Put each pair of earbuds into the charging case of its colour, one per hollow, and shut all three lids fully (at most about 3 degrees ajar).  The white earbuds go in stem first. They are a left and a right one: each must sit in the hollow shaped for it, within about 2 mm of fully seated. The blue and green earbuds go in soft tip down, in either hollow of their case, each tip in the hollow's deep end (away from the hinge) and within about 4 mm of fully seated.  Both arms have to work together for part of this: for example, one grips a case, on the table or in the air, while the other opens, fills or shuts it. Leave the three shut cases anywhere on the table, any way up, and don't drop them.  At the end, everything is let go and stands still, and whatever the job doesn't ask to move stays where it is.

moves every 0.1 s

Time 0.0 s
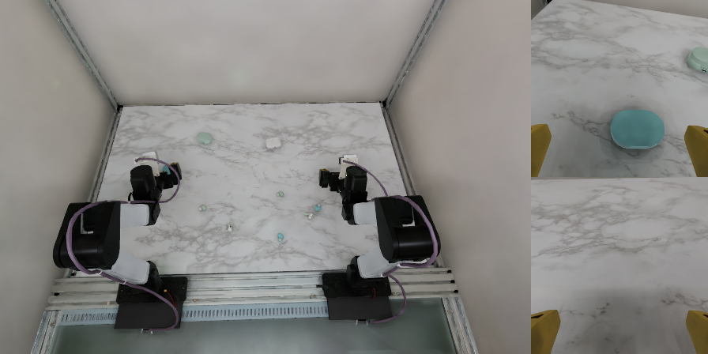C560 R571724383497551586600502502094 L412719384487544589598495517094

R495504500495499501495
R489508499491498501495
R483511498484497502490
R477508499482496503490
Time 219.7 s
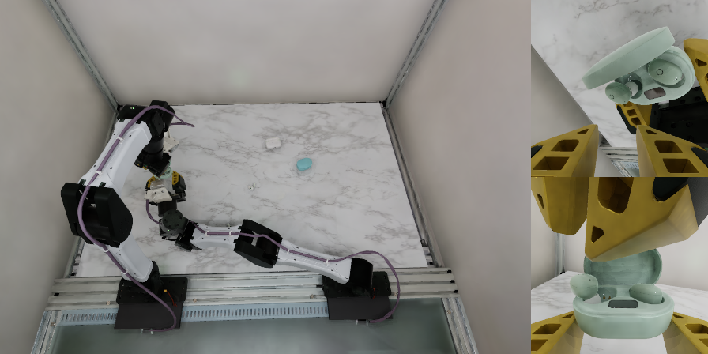C560 R424708371481483597598489517057 L416694365470595503586528457026

R499520501497501491490 L503472491512476482500
R508516489497501494490 L504478492511476482500
R518512476497500497490 L505482494511477482500
R520501477 L504485496509482487500
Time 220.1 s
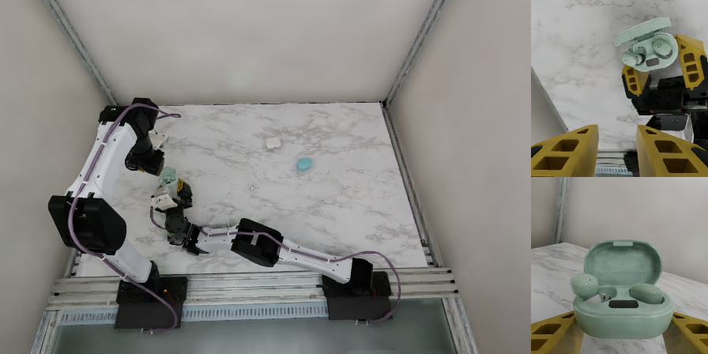C560 R428721369479492597594473518057 L417690362485599505596516476026

R523473472501500511490 L505491496509482487500
R525459471502500517490 L505496498509482486500
R526464475501501516490 L503496500509483488500
R518465485502502517490 L504498503510481486500
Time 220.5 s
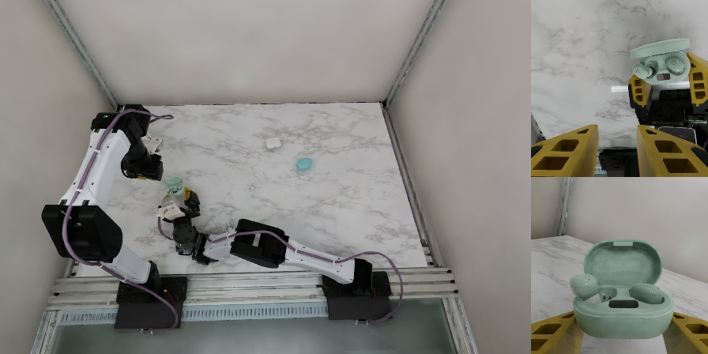C560 R433720362477493597594471521057 L418692357494600504599506488026

R510469494502503516490 L506501504512479484500
R507475498501503514490 L506505505511481486500
R506479498501503512490 L505503508511485489500
R505479498501502511490 L505500513511489492500
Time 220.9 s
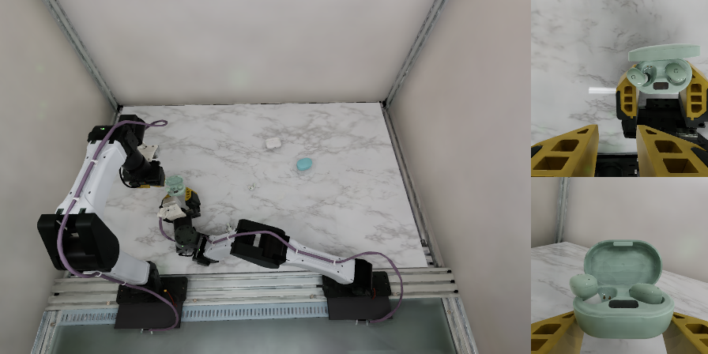C560 R435717361478491597595476520057 L420698354506600506600494504026

R505479498501502511490 L503498514510491494500
R504481498501501509490 L501497514510491495500
R502484498500501507490 L500495513509492496500
R501490498500500504490 L500495512509492496500
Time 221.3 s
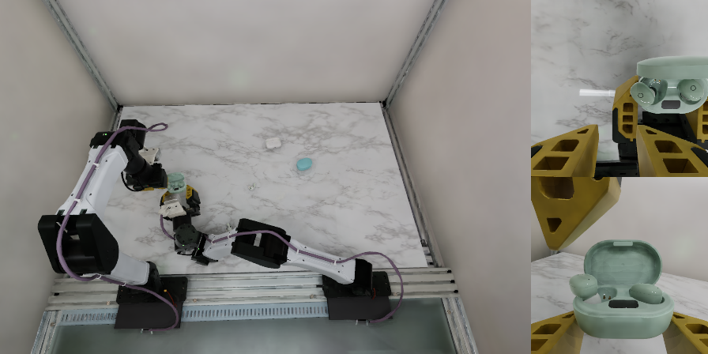C560 R436712361481489597597485518057 L422702354510599508599490508026

R500498499 L499495511509493497500
R499504499 L499494511509493497500
R500507500 L498491512509494498500
R499506500 L497488513509495498500
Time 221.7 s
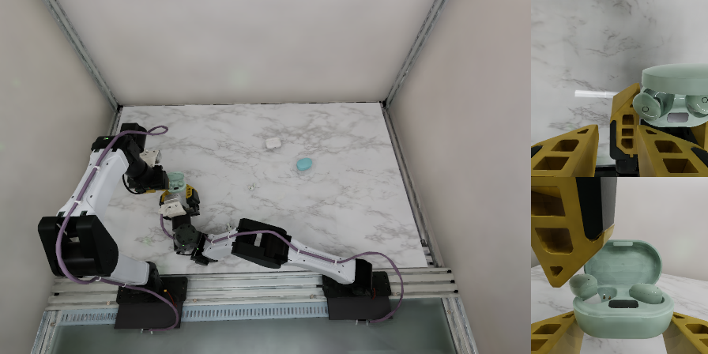C560 R436711360481488597597487518057 L422704354511599509599488510026

R499505500 L497487513508495499500
R499504500 L497487512507496499500
R499504500 L497487511507496499500
R499504500 L497488510507497500500
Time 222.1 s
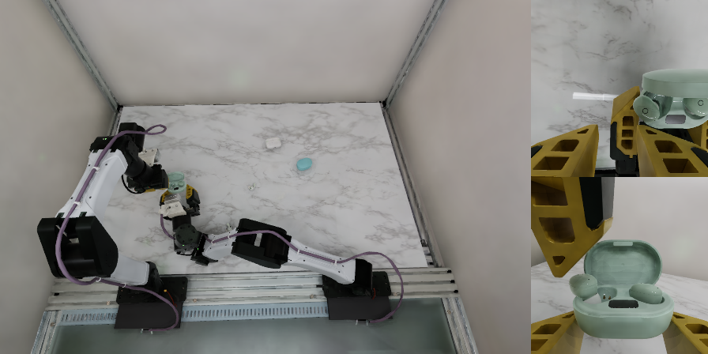C560 R436711360481488597597486518057 L422703355512599512598487512026

R499504500 L498489509506497500500
R499504500 L499492508504499500500
R499504500 L499495506
R499503500 L499497504
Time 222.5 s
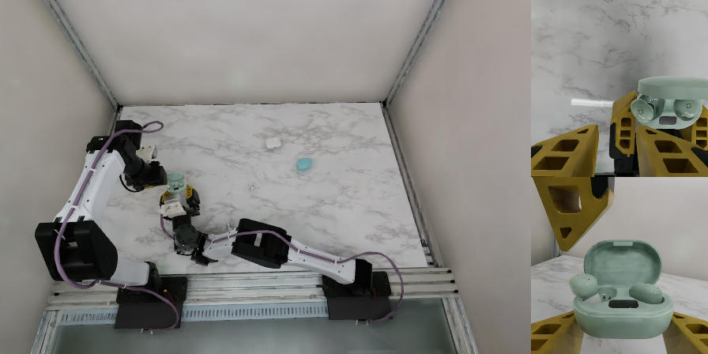C560 R436711360481489597597486518057 L421700357511598517598486514026

R499503500
R499503500
R499502500
hold
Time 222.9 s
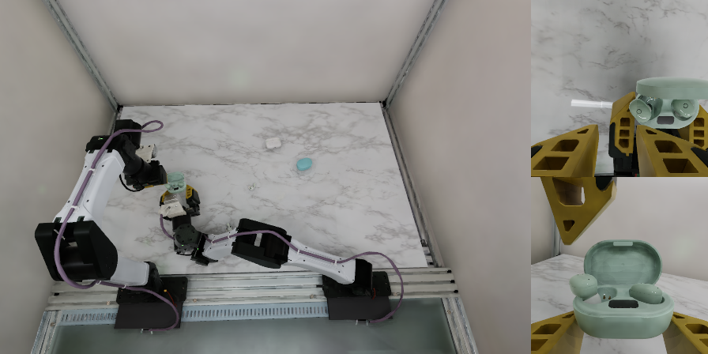C560 R436712360480489597597485518057 L421700357511598517598486514026

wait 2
L500502499
L500502499
L500502499
L500502499
L500502499499500500495
L500502499499500500495
L500502499499500500490
L500501499499500500490
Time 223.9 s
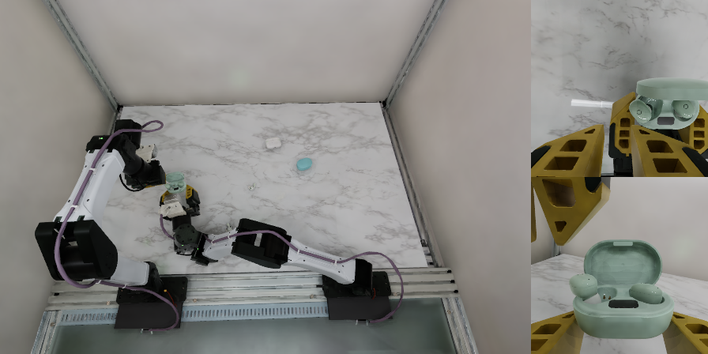C560 R436712360480489597597485518057 L421700357511598517598486514016

L500501499500500500490
L500500499500500500493
L500500499500500500495
hold
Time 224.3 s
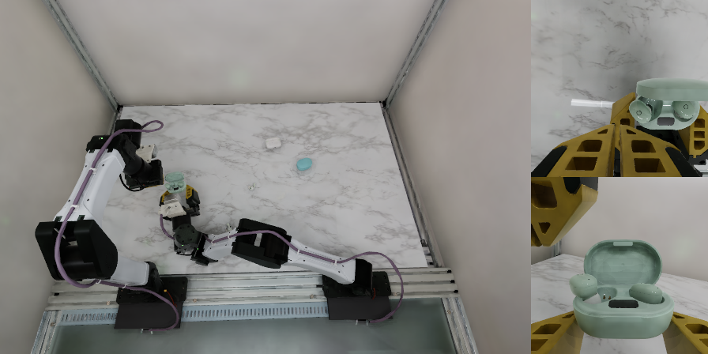C560 R436712360480489597597485518057 L421700357511598517598486514003

hold
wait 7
L501507503
L502513506499499499500
L503519505
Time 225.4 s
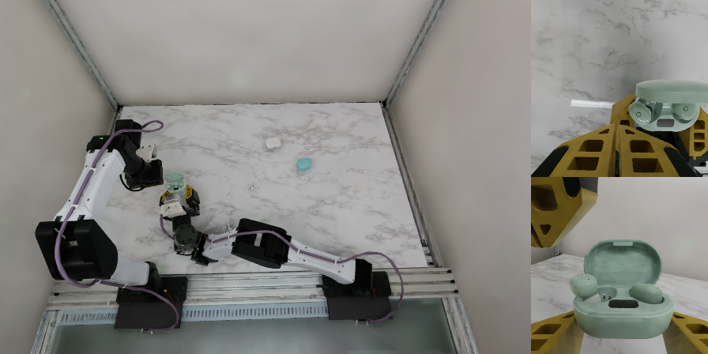C560 R436712360480489597597485518057 L421701358512598517598486514002

L504524504
L506520503
L508513505
L510508506
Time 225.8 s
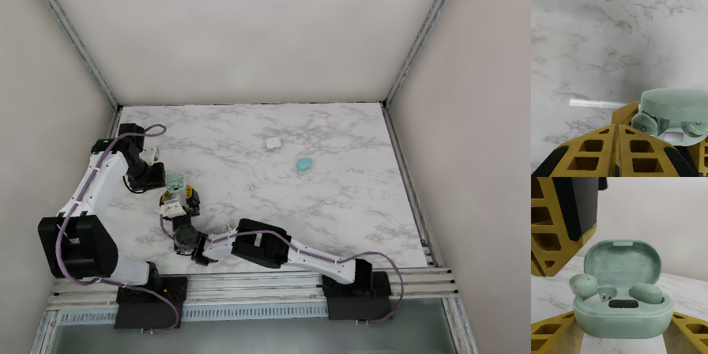C560 R436712360480489597597485518057 L422705358512598516598486515002

L512507505
L513506503
L512506503
L511505503
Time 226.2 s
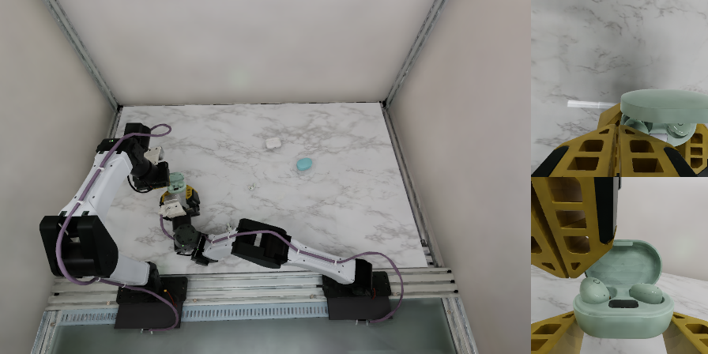C560 R436712360480489597597485518057 L425705358513598516598485514002

L509504503
L506498504
L503492504
L504482505
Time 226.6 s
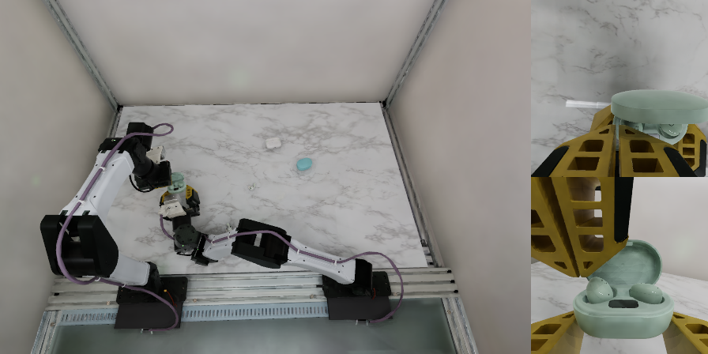C560 R436712360480489597597485518057 L426704359513598517598485514002

L507474504
L506481500
L505492496497499501500
L502501494496499501500
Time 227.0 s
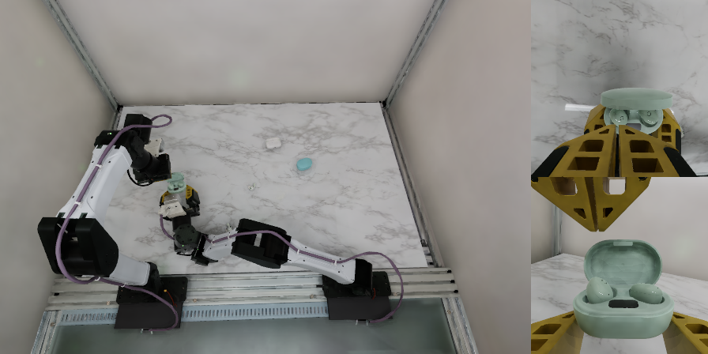C560 R436712360480489597597485518057 L427698361513597520598484514002

L502502496497499501500
L502501498
L502501498
L501501499
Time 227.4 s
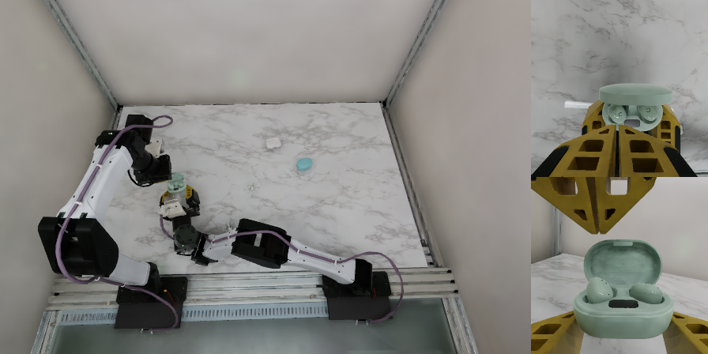C560 R436712360480489597597485518057 L428698360513598518598484515002

hold
hold
L499499501
hold
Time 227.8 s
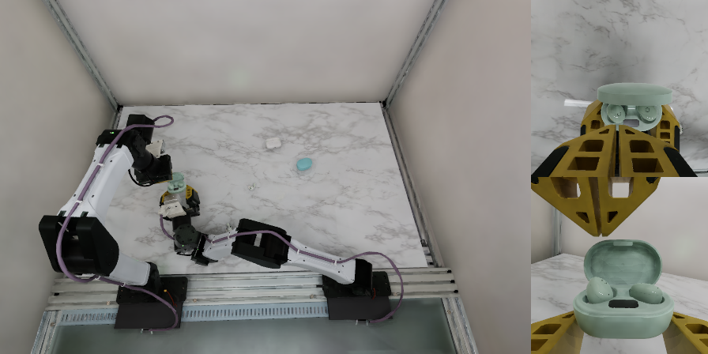C560 R436712360480489597597485518057 L428698360513598517598484515002

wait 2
L495504500
L491509500
L487514499499501501500
L484519497
L489524497
L495527499
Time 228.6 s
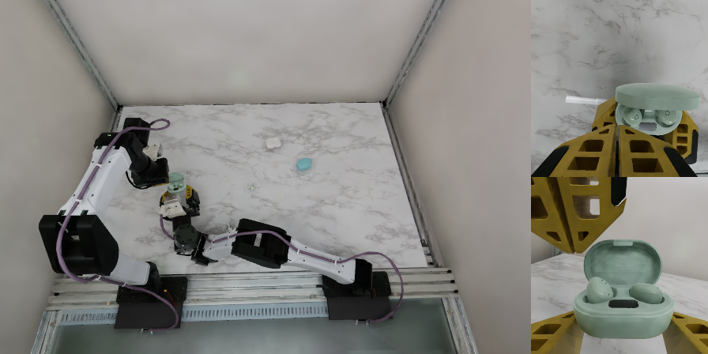C560 R436712360480489597597485518057 L425701358512598515597485517002

L501522501501503500500
L504515503502503500500
L505509505503502500500
L507508505
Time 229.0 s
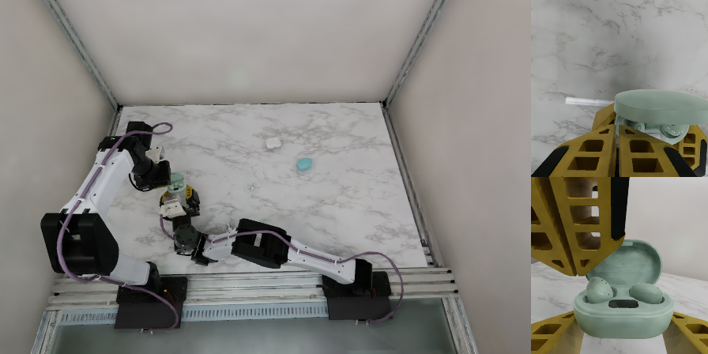C560 R436712360480489597597485518057 L426705359513598515598485516002

L507508504
L507508503
L506507503
L507507502
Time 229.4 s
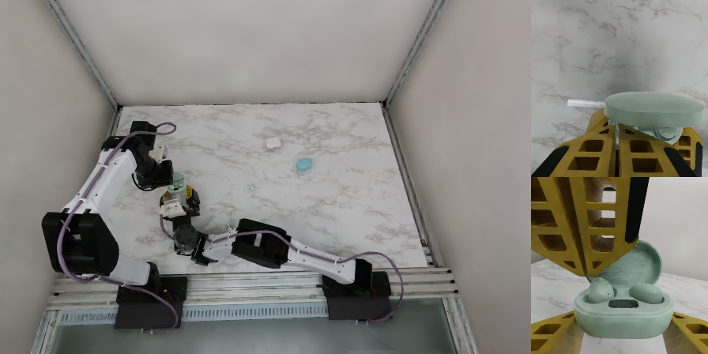C560 R436712360480489597597485518057 L427705359511598516598487515002

L505501503
L503495503
L505485502
L508476501
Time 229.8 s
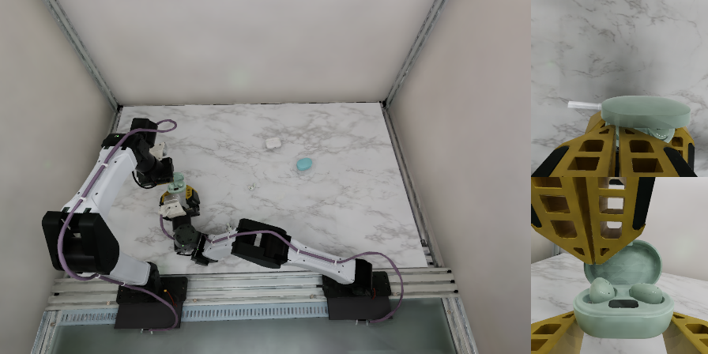C560 R436712360480489597597485518057 L428702361510598518598487515002

L507482498
L505492495
L502502493496500499500
L501503494497500499500
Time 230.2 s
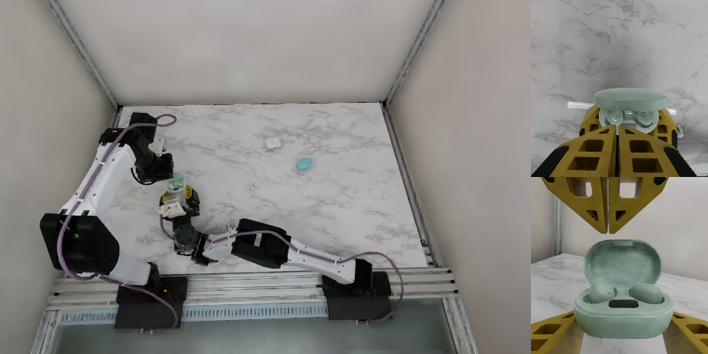C560 R436712360480489597597485518057 L429698361511598518598487514002

L502502497
L502502498
L502501498
L502501499
L502501499
L502501499
L502501499
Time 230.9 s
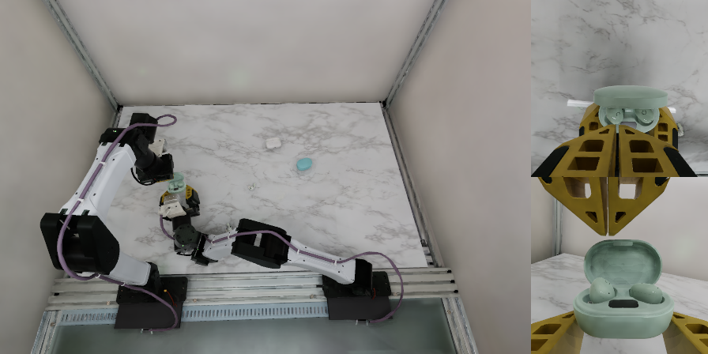C560 R436712360480489597597485518057 L429698361511598517598486515002

hold
hold
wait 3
L496509499
L493518498499500499500
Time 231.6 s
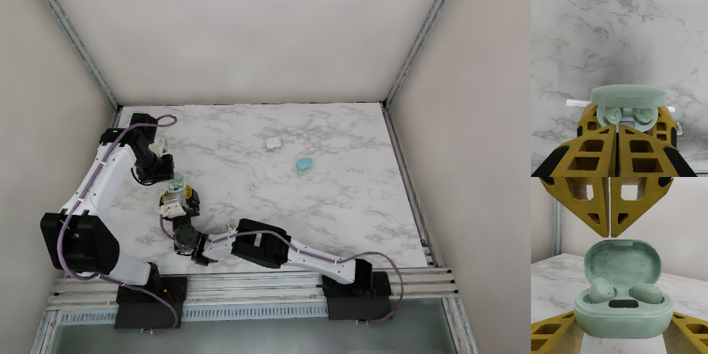C560 R436712360480489597597485518057 L429699360512598515598486515002

L494521497
L496517501
L497510507504501499500
L497507509505501500500
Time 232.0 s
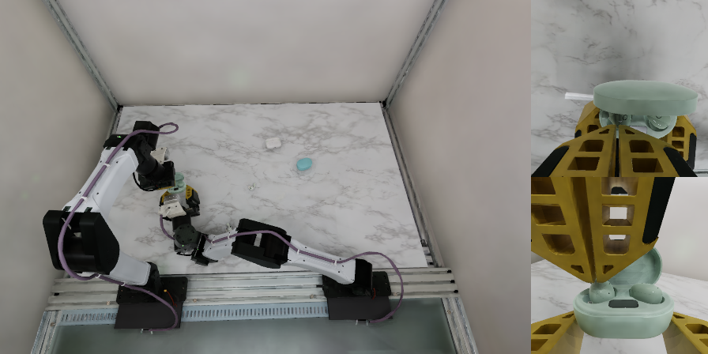C560 R436712360480489597597485518057 L429704357513599512598486516002

L497506508505501500500
L497507509505501500500
R500498500 L496507508504501500500
R500496500 L496507508504501500500
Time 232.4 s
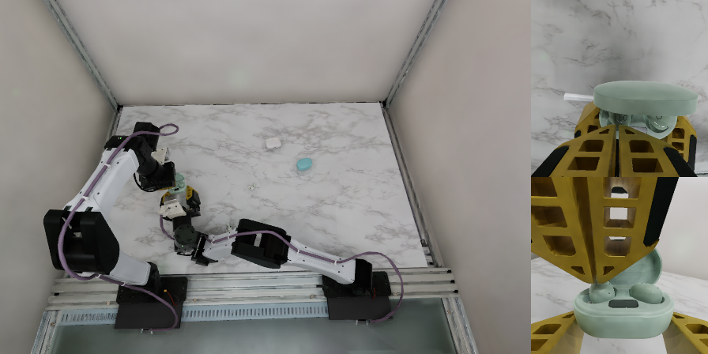C560 R436713360481490598597483517057 L429706358513598512598485516002

R499496500 L496506508504501501500
R499495500 L496506508504501501500
R499495500 L496505508504501501500
R499495500 L496505508504501501500
R499495499 L495498508504501501500
R499495499 L494491507504501501500
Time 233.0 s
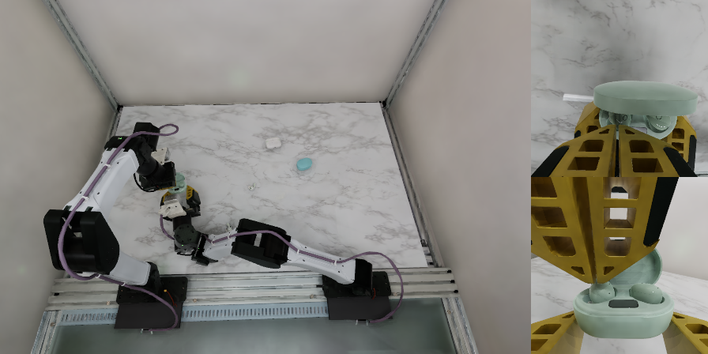C560 R436713360481490598597483517057 L429706358514598512597484516002

R499495499 L496481507504501501500
R499495499 L498471508504501501500
R500497499 L499474508504501501500
L498482504
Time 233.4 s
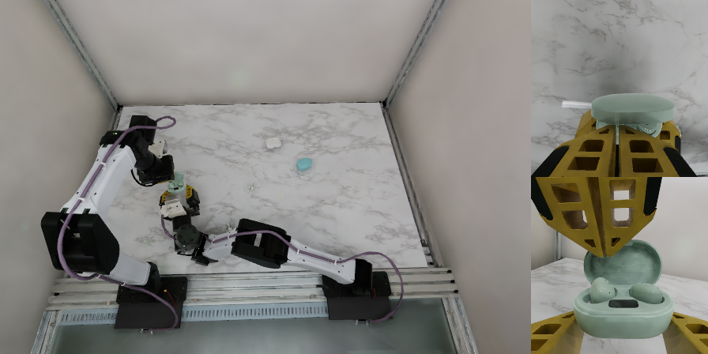C560 R436711360479487597597488519057 L429700361514597518597483515002

R500504501499502497490 L497493497
R500505501499502496490 L497494497
R501505501499502496490 L497494499
R501507501498502496490 L497494500
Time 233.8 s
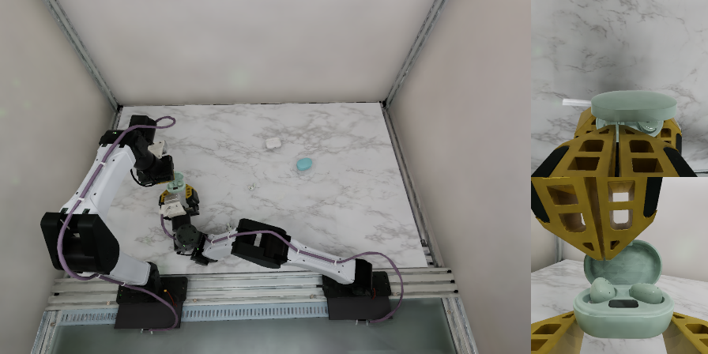C560 R435711360479487597597488519057 L429700360514598516597483515002

R501507501498502496490 L498495500
R501506501499502496490 L498496501
R502504501 L498498500
R502503501 L498499501
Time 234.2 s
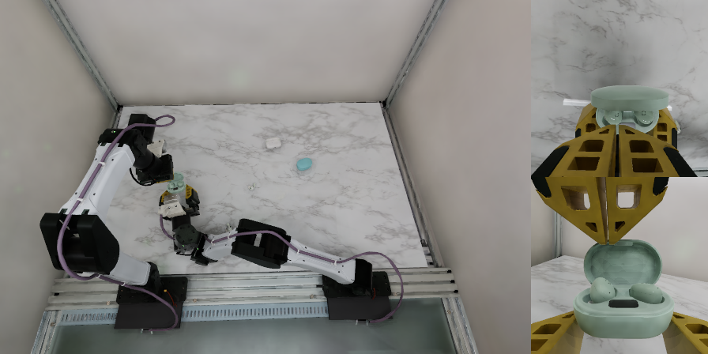C560 R436712360480488597597486518057 L429699360514598516598483515002

R501503500 L499500500
R500502500
R500502500
R500502500
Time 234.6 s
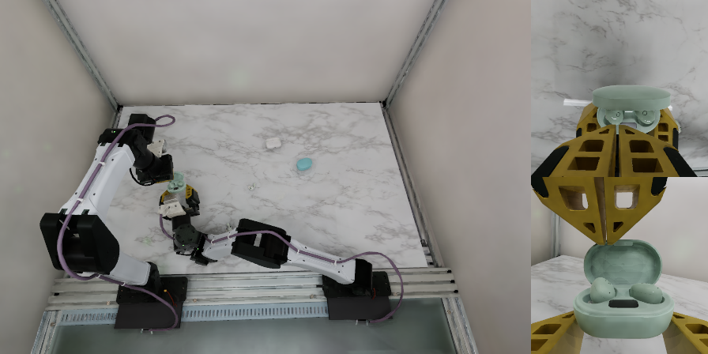C560 R436711360481488597597485517057 L429699360514598516598484514002

R500503500
R500503500
R500503500
R500503500
R500503500
R500503500 L506504493500500501500
R500503500 L513509486501500502500
R500503500 L513516486
R500502500 L510518490
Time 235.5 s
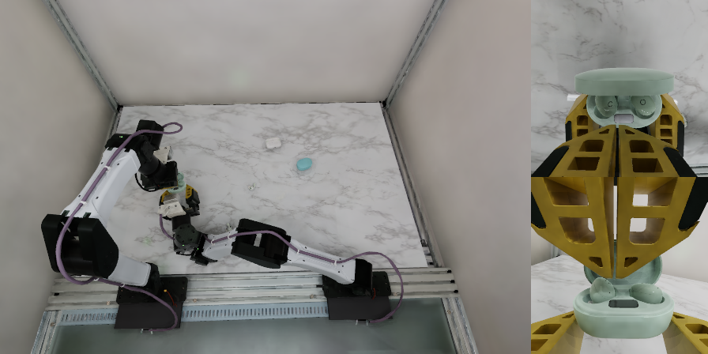C560 R436711360481488597597485517057 L432703356512598512598486512002

R500502500 L502511500504497500500
R500502500 L499507504504497499500
R500502500 L497502504504497499500
L496501503504497499500
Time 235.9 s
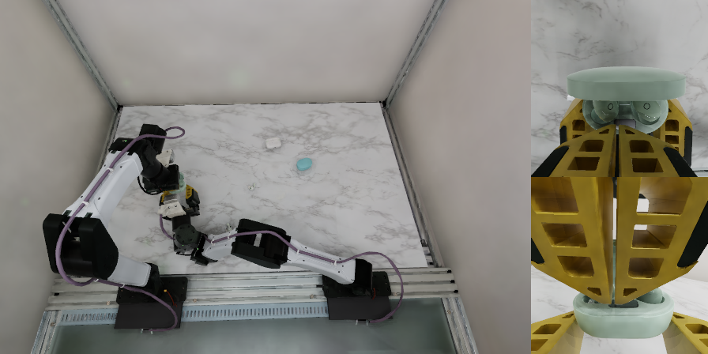C560 R436712360481488597597485517057 L432705355512599512598487512002

L495501503504498499500
L494500503504498499500
L494499504504498499500
L495498504504499499500
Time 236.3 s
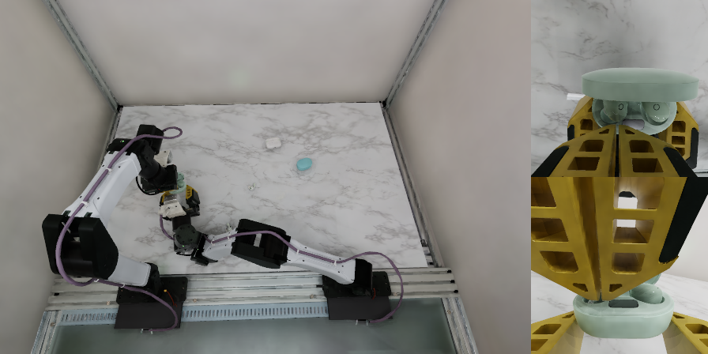C560 R436712360481488597597485517057 L431705355512599512598487514002

L496498504504499499500
L498498503504500499500
L498493504504500499500
L497487506504499499500
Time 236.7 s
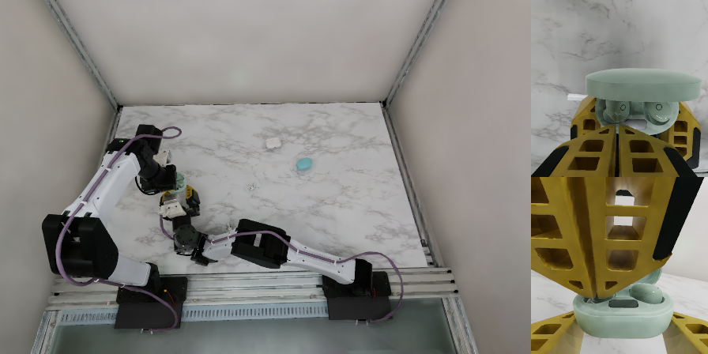C560 R436712360481489597597485517057 L430705355511599512598487514002

L497478511504499499500
L498470516504499499500
L499478511
L500493502
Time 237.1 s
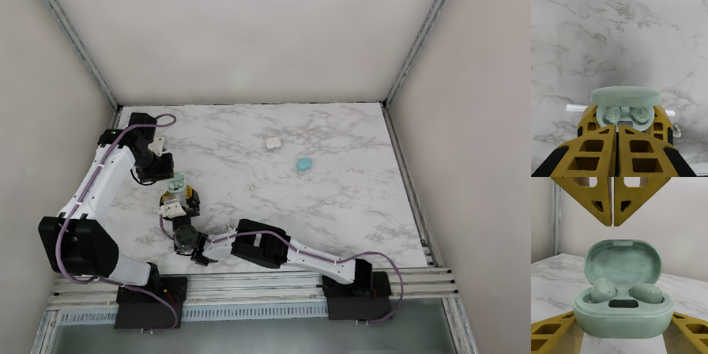C560 R436712360481489597597485517057 L429697361512597520598485513002

L499503495496500500500
L499503496497500499500
L499502498
L500501499
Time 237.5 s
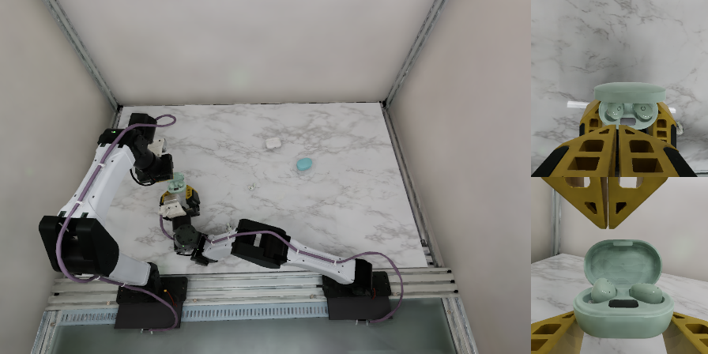C560 R436712360481489597597485517057 L429697360512598518598486514002

L501501499
L501501499
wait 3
L505504500
L509509500
L512513500
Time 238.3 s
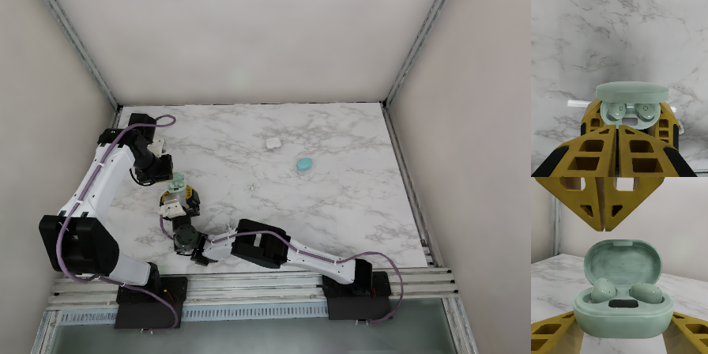C560 R436712360481488597597485517057 L429698360511598517598486513002

L514517499
L512519501
L509519503
L506516504501497499500
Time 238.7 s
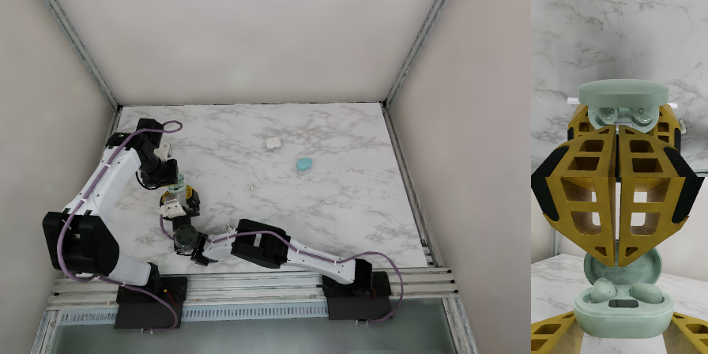C560 R436712360481488597597485517057 L432702358512598514598486512002

L505513504502498499500
L504510504502498499500
L502509503
L501507502
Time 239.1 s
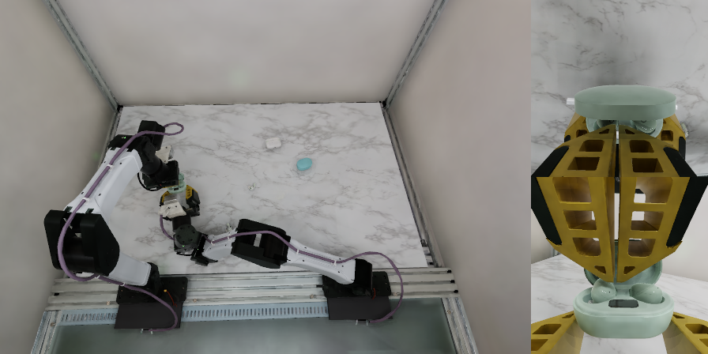C560 R436712360481488597597485517057 L432704359512598515598486513002

L499506502
L499506501
L497506501
L496506501
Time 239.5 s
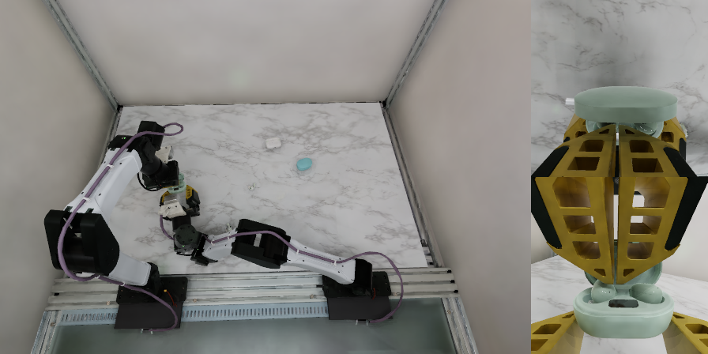C560 R436712360481488597597485517057 L432705359513598515598485513002

L495505500
L495505500
L495505500
L496505500
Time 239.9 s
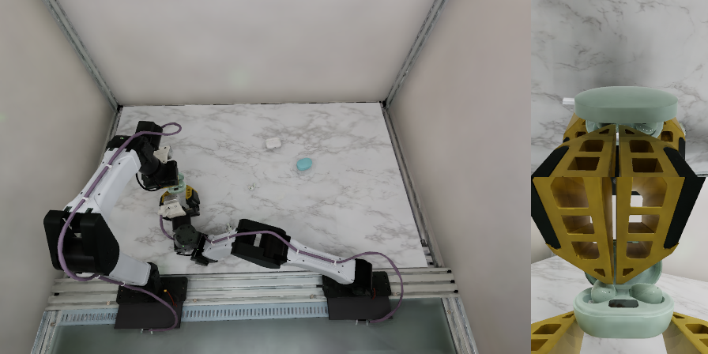C560 R436712360480489597597484518057 L431705359514598514598484513002

L496505500
L496505500
L496505500
L496504500
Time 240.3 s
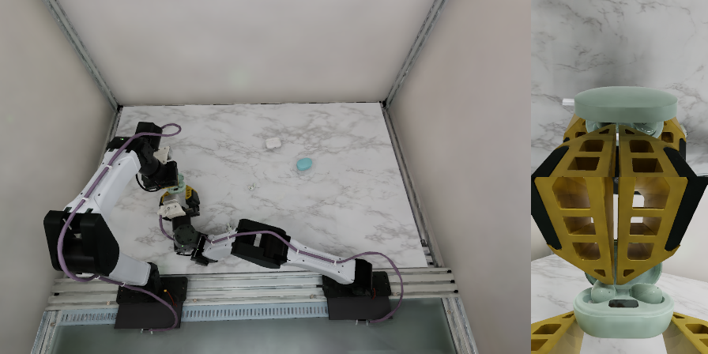C560 R435713360480489597597483518057 L431705359514598515598483514002

R501497500 L497502500
R501497500 L497502500
R501497500 L497502500
R501497500 L497502500
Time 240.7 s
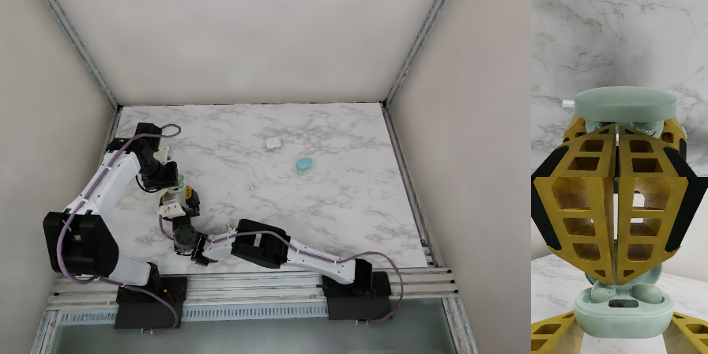C560 R435713360480489597597483518057 L431706359515598516598483513002

R501497500 L497501500
R501497500 L497501500
R501496500 L497501500
R501496500 L497501500
R501497500 L498501500
R501497500 L498501500
R501497500 L498501500
R501497500 L496502500
R501497500 L495503500
R501497500 L494503500
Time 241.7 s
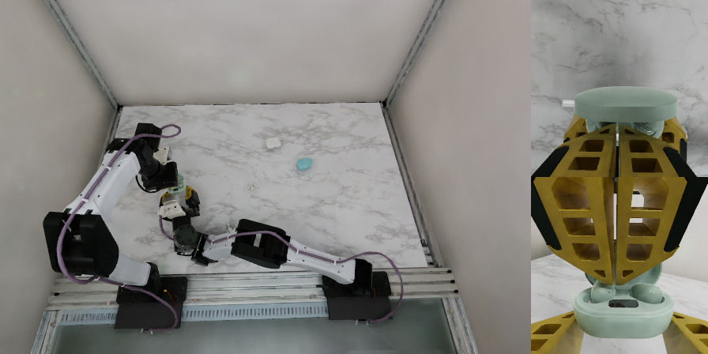C560 R435713360480489597597482518057 L431706359515598516598483513001

R501496500 L493504500
R502496500 L493503500
R503495500500501503490 L492503501
R503495501500501503490 L492503501
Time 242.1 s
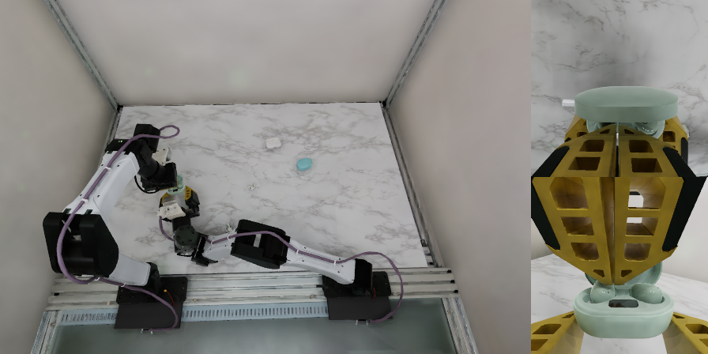C560 R435714360479489597596482519057 L430706358516598516598482513001

R503495501500501503490 L493503501
R503495501500501503490 L493503501
R503495501500501503490 L493503502
R503495501 L493503502
R502495501 L493503502
R502495500 L493503502
R502495500 L493503502
R502496500 L493503502
R502496500 L493503502
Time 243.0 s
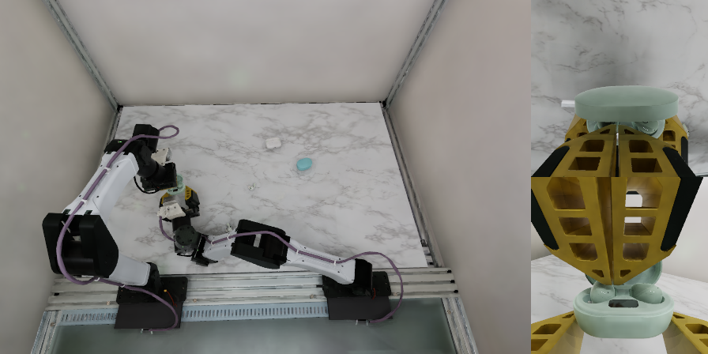C560 R435714360479489597597482519057 L430706358516597516598482512001

R502496500 L493503502
R501496500 L492503501500498503500
R501496500 L492503502500498503500
R501497500 L492504502500498503500
